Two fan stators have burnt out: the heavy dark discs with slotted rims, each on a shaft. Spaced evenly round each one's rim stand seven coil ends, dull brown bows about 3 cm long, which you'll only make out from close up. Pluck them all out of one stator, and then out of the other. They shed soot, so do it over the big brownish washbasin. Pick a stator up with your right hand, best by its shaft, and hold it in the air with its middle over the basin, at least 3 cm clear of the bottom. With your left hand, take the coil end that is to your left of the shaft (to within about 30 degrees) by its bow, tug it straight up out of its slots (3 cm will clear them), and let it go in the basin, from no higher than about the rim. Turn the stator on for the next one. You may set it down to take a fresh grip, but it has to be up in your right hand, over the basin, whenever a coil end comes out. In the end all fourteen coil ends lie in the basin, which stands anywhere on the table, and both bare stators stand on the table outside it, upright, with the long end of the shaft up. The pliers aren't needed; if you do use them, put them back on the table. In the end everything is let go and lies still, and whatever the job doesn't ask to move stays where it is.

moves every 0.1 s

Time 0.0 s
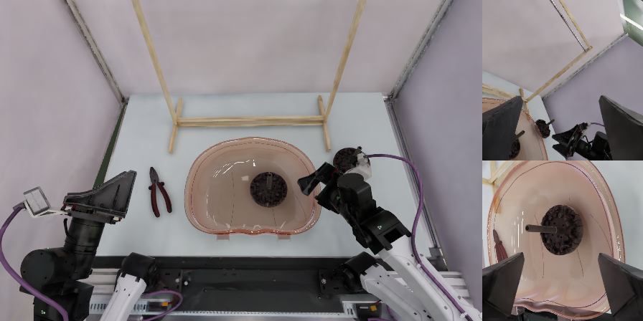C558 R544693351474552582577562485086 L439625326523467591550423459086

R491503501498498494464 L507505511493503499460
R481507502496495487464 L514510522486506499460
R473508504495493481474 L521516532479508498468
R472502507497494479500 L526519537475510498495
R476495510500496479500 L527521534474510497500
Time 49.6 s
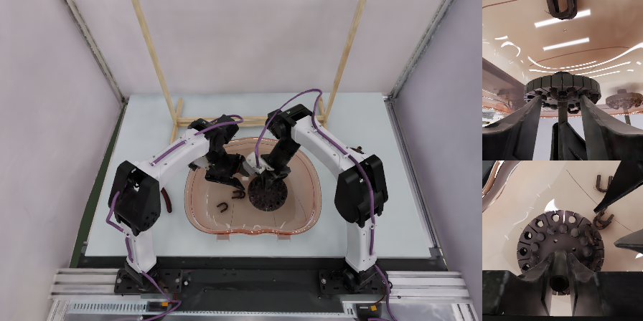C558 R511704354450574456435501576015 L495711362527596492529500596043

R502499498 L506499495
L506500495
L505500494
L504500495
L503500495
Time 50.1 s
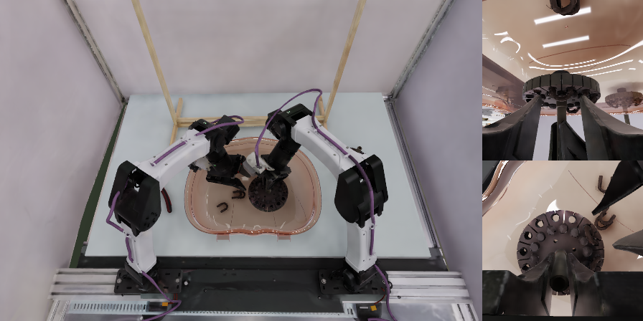C558 R511704353450574456435502576015 L496711361528595491528501596043

L502500498
hold
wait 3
L504504499
L508507498
L511509498
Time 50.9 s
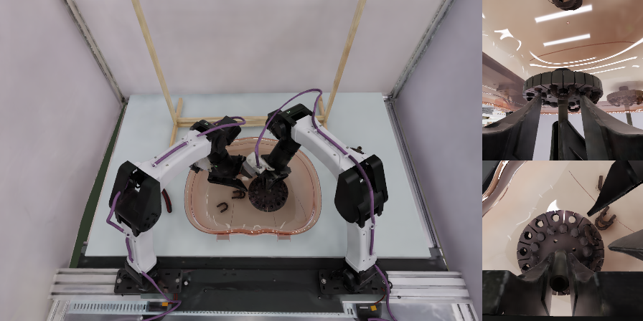C558 R511704353450574456435502576015 L497711360529595490529501596043

L511510499
L508511501
L505514503
L502517503
L501519502
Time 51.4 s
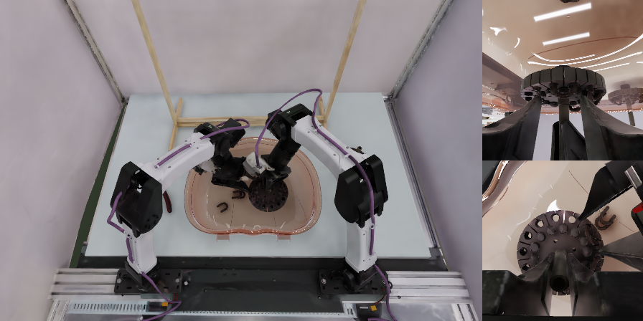C558 R511704353450574456435502576015 L500712359530595491529500596043

L501520502
L501518502
L501515502
L501514502
L500513502
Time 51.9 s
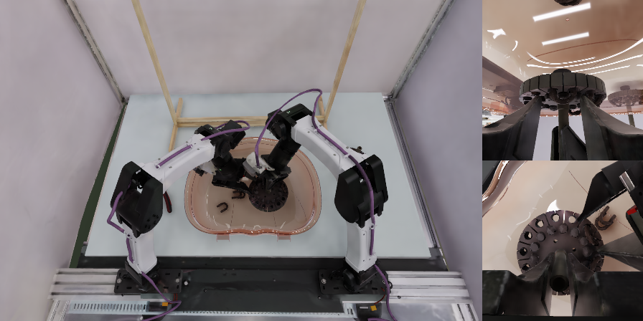C558 R511704353450574456435502576015 L500713360530595491529500596043

L500513501498500503500
L500513501498500503500
L500513501
L500509502
L499503502
L499503502
L499503502
L499502502
L499502501
L499502501
L499502501
L499502501
L499502501
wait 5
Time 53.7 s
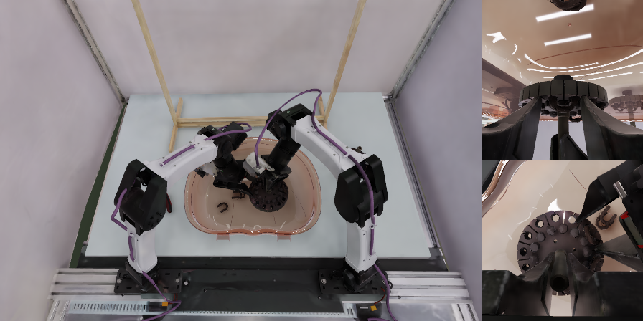C558 R512704353450574455436503576015 L501716359529595489529502596043

L499501501501500500460
L499501501501500500460
L499500499500500500470
L498500498499501501471
L498500498499501500471
R497503499 L499492499
R496506497 L499483498
R494509496 L500475498
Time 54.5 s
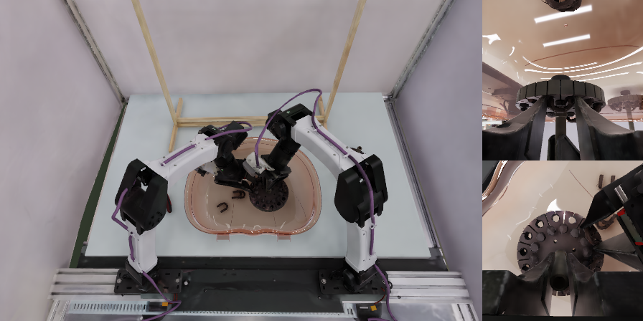C558 R511704354450574456436502576015 L500716361528596490529501596030

R493512494 L500468497
R495512493 L502464497
R498513493 L506460496500501495490
R502512494500500496490 L511460497501501492490
R504512495501501495490 L514462499502501490490
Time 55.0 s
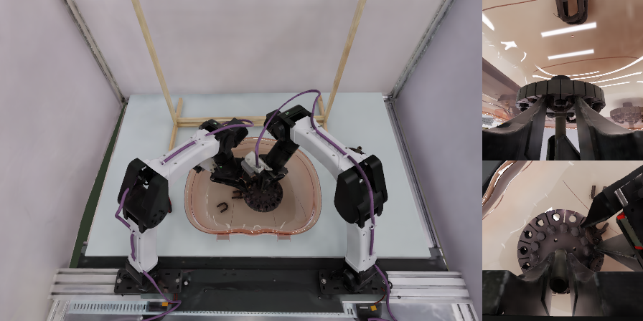C558 R508703353446571456435498576015 L496714360518598488529506596030

R506514495501501494490 L516464500502500488490
R506515496500501493490 L517465501502500487490
R507513497499501493490 L518465501502500486490
R508511499499500493490 L520463502503500485490
R508510500499500493490 L520463503503500485490
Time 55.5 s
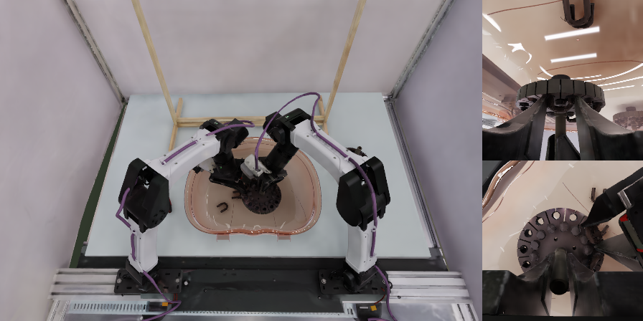C558 R508704352445571456436497576015 L495714359515598487529509595031

R508510500499500493490 L520465503503500485490
R508512500499500493490 L519468503503500486490
R507511500498500494490 L517474501502500487490
R498499501 L499503494
R491488501500500507490 L489529490492500508490
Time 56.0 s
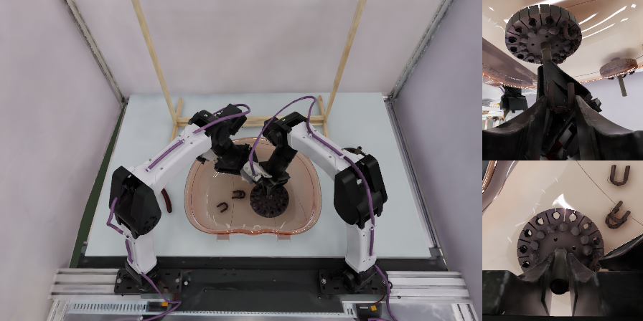C558 R512710352455578456436507577015 L504697362537593496530492595031

R489493506502499507490 L473538496492499512490
R488501511504499505490 L460537504494499514490
R488507514505499503490 L454530511497499513490
R488509514505499503490 L454527513500501511490
R489508513505499503490 L460529508501503510490
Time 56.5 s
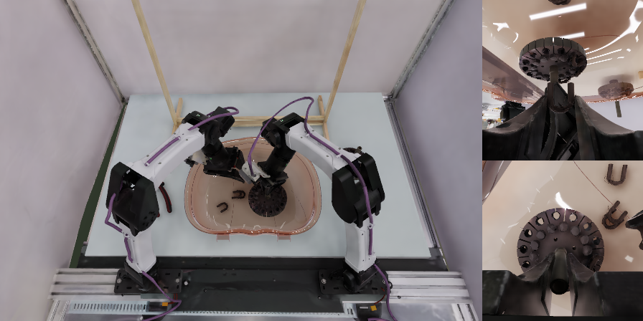C558 R511713353455578456436506577015 L493705364530595491525501597031

R492506511504499503490 L466529503501505509490
R494504508504500502490 L473523504503505507490
R496504506503500502490 L478517506504505506490
R496503505 L482513506504504505490
R497507504 L486508504504504505490
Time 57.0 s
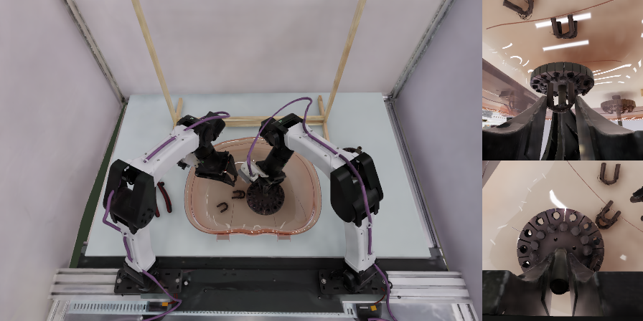C558 R509714355454578458436503577015 L486712365526596490527503596031

R497510503 L489506502503503504490
R498512503 L490505501503503505490
R498513503 L491505501503503505490
R498513503 L491504501502503504490
R498513503 L491504501502503504490
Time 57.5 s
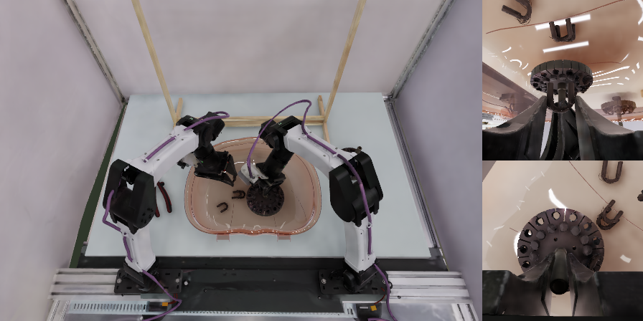C558 R510717355454578458436503577015 L485712365525596491528502596031

R498511503 L492503500502502504514
R498508503 L494503499501501503514
R497506504 L496502499501501502513
R497505504
R497505504 L500498500
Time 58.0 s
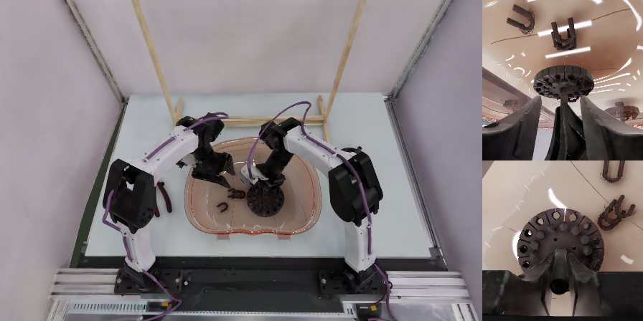C558 R510718355454578458436503577015 L483714365521597492530502595043

R498505504 L501497500
R498505503 L501497500
R498505503 L501497500
R499505502 L501498500
R499505502
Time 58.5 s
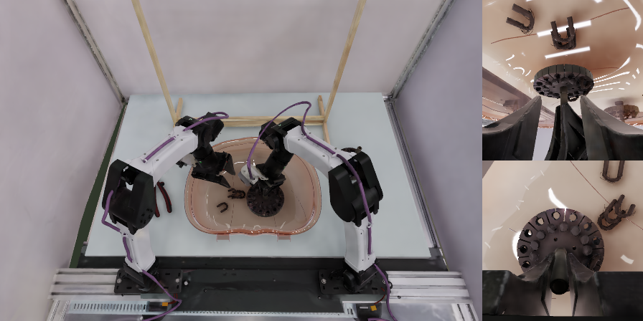C558 R510718355454578458436503577015 L483713365522597492530501595043

R499505502
R499505502
R499504502
R499504502
R499504502
R499504502
R499504502
R499504502
R499504502
R499504502
R499504502500499500535
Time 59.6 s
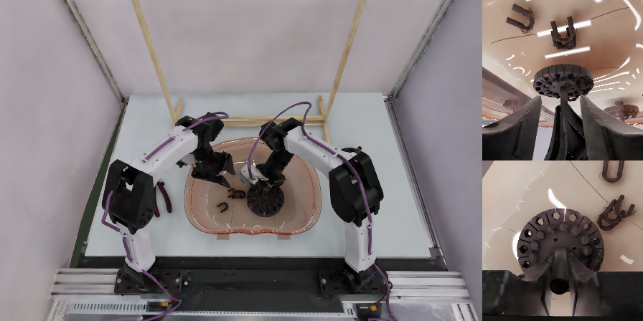C558 R509718354453578458436503577016 L483713365522597492530501595043

R499504502500499500535
R499504502501499499532
R505505498499499496500
R508505495498499494500
R508505495498499494500
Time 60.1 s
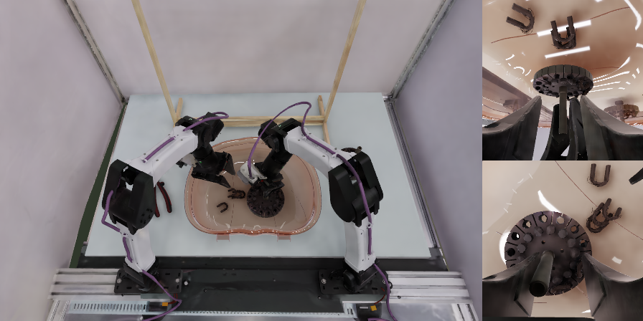C558 R507718356449577460436498577049 L483713365522597492530501595043

R508503495498499495500
R507501497499507496500
R506500499500516497500
R504499501501524498500
R500491508504529501500
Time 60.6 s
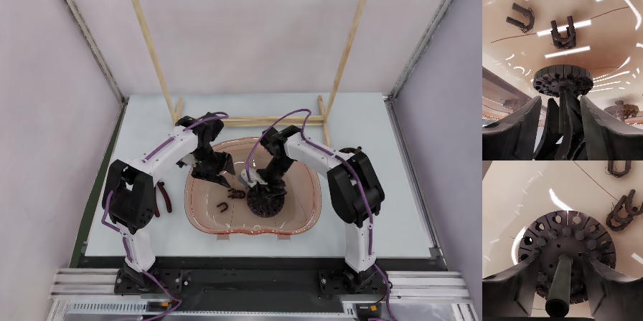C558 R510723352451577460445508583049 L483713365522597492530501595043

R494482515508531503500
R492481518509532504500
R492485519508533504500
R492487518507533504500
R492487519507533504500
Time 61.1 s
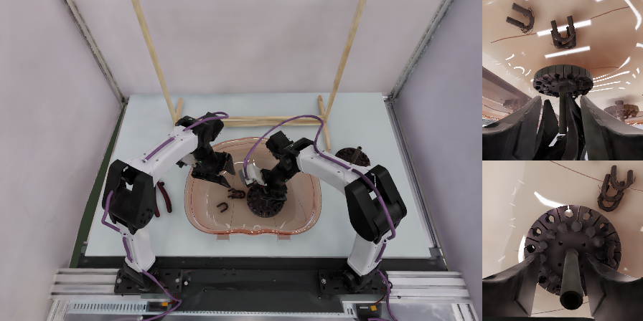C558 R511722352442579480475506597049 L483713365522597492530501595043

R492485520508533505500
R492484521508534505500
R492483521509534505500
R492482522509535506500
R493482522509535506500
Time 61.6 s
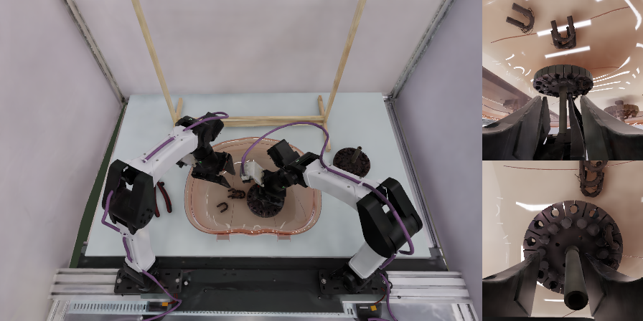C558 R510723353442581502509504600049 L483713365522597492530501595043

R494482523509535506500
R494481523510535507500
R494480523510535507500
R495480522510536507500
R495478523510536508500
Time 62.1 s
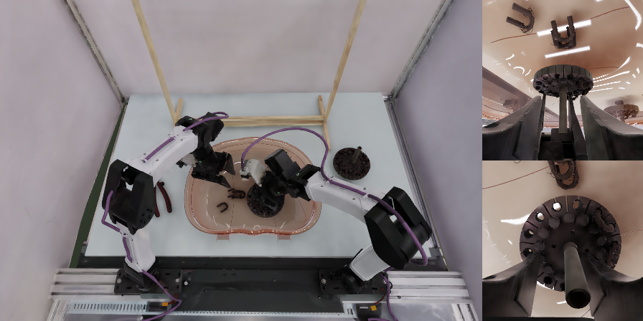C558 R510724354448582524542500591049 L483713365522597492530501595043

R496478523510536508500
R497479523510537508500
R497478523511537508500
R498478522511537508500
R499478521511537509500
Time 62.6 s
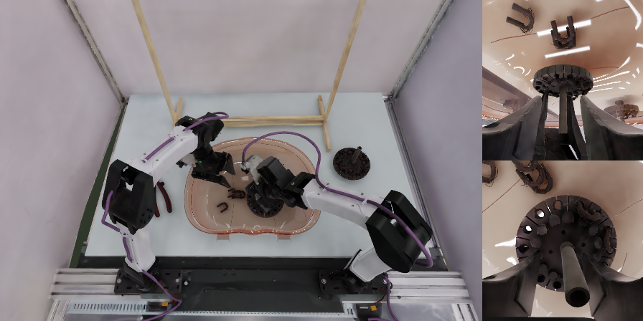C558 R510724356462582542570496571049 L483713365522597492530501595043

R500478521511537509500
R500479520511537509500
R500479520511537508500
R500480519511537508500
R501481520510538507500
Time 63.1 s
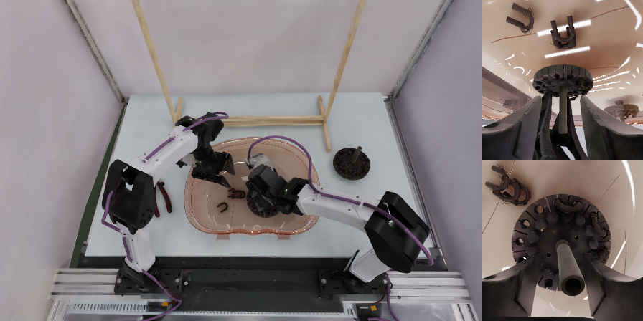C558 R511723356479579557590493543049 L483713365522597492530501595043

R501480520510538507500
R501480519510538507500
R502481518510538506500
R503482516510537506500
R505483515510537505500
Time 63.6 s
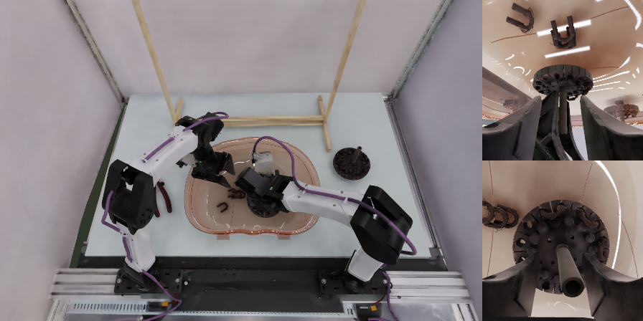C558 R511722358500578563599493508049 L483713365522597492530501595043

R506483514510537504500
R507483513511537504500
R507484512511536504500
R509485511511536503500
R509485511510528502500
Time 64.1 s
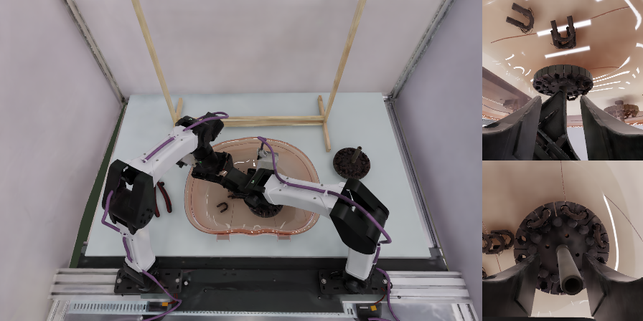C558 R512722359523576560596494472049 L483713365522597492530501595043

R507485511510519502500
R507485509510511501500
R504484511510507501500
R501484512510505501500
R500484513510504501500
